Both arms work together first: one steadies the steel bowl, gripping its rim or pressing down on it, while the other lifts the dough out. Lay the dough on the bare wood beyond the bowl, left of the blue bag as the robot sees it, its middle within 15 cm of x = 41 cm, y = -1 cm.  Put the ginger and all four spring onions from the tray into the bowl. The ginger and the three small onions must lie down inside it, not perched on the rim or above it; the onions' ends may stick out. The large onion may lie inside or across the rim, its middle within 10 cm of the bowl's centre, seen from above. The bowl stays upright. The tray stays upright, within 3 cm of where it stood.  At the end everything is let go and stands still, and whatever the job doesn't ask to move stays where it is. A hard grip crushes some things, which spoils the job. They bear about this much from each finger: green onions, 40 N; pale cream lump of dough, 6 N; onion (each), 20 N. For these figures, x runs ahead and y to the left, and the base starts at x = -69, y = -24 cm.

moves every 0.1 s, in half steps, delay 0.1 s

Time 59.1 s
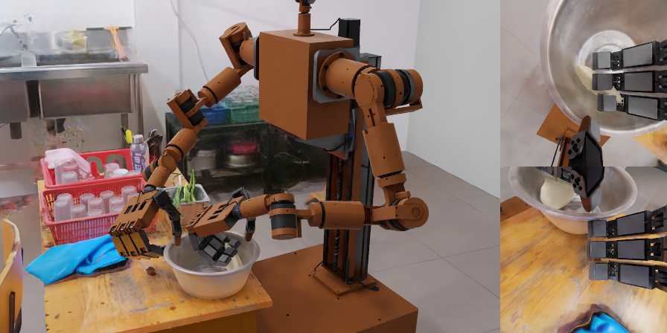C520 R442702636565574517571433522013e452642766 L495699638564577503426563476020e593659599 E500545

L504498502
L499498502
hold
hold
hold
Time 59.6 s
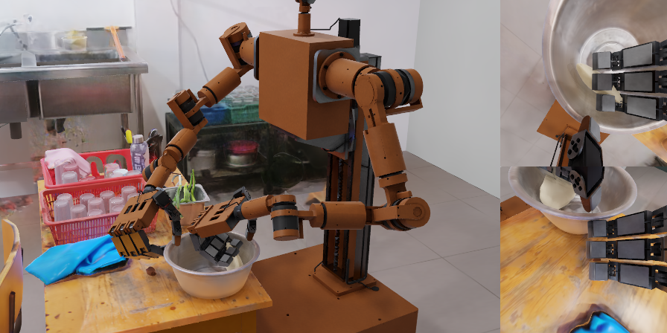C520 R441702636565574517571433522013e452642766 L496699638565576504427564476020e594659599 E500545

hold
L501498503506494497500
L503496506510490494500
L505494507514488491500
L505492507516486491500
L504492509519484490500
L506492510520482488500
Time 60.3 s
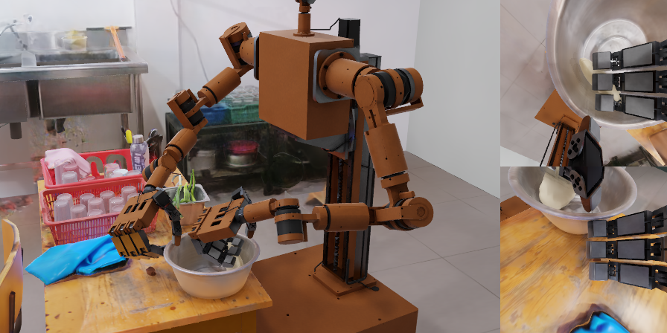C520 R441702636565574517571433522013e452642766 L496698640568570520433571477020e597659601 E500545

L506494510516486491500
L505496507513488493500
L503496506507492495500
L503498504
hold
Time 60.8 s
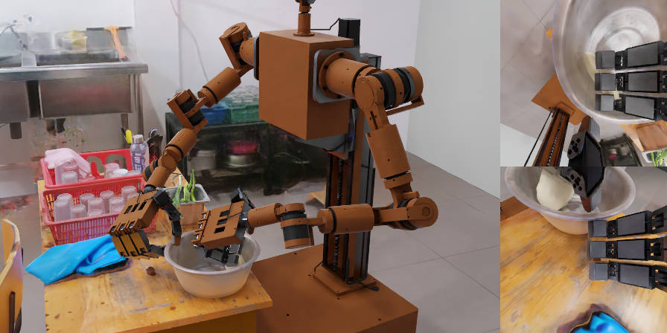C520 R441703636565574518571433522013e452642766 L497696642569563535441578478020e599660603 E500545

Le496504512
Le496504512
hold
hold
hold
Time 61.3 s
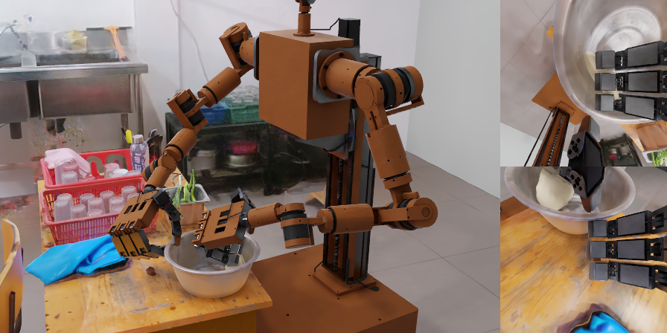C520 R441703636565574518571433522013e452642766 L497696642570562535441578479020e599661604 E500545

hold
L498496499504498497500
L495492497506496497500
L494486494507496495500
L492484494507496495500
L491484495506496497500e486506513
L491486495506494497500e488508518
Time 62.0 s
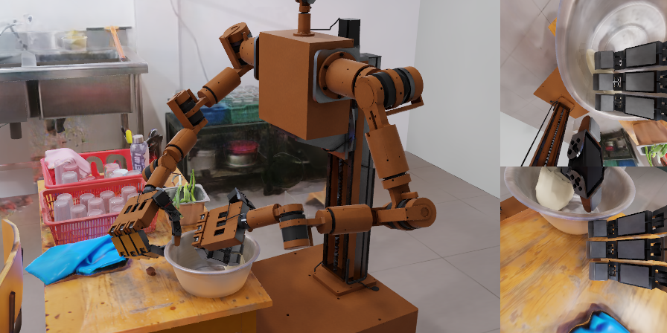C520 R441703636565574518571433522013e452642766 L497694642572557541445582482020e598661604 E500545

L495492497505496498500
L498496499
hold
Le495504509
Le495504509
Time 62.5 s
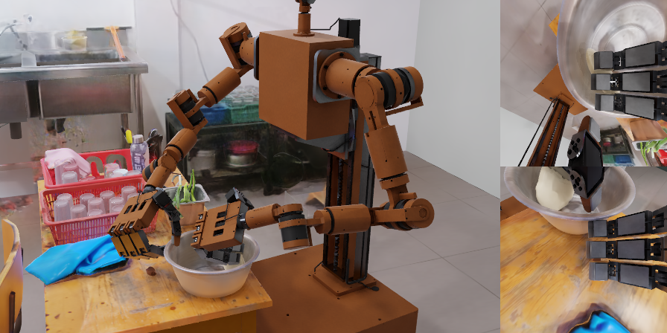C520 R441703636565574518571433522013e452642766 L496692641571554544447583483020e596661606 E500545

hold
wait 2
L494502499498494499500
L488504501496490498500
L483506502494486499500
L478506502494480499500e496516563
